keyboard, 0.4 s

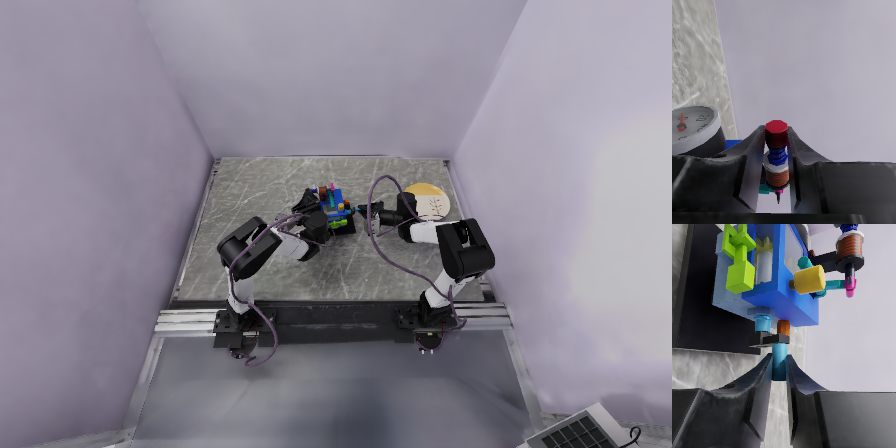R 105 810 570, -92 24 30, -9 -89 45, 14. L -94 749 592, -50 0 87, 4 -100 2, 22. Camera 937, 1 85 53, 100 -2 0

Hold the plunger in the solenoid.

R> a1 f1 x14 L> x22
